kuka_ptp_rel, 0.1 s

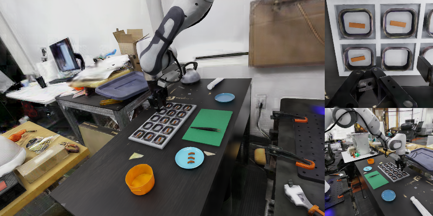R joints -12 51 6 -85 -7 136 -2, 705 -94 36, 0 0 -100, 6 100 0, 58. Camera 225 530 450, 54 -70 -47, -84 -50 -22

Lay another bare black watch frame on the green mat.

PTP_REL {A1 -0.03, A2 0.32, A3 0.00, A4 0.19, A5 -0.04, A6 0.13, A7 -0.03}
GRIP(58.4)
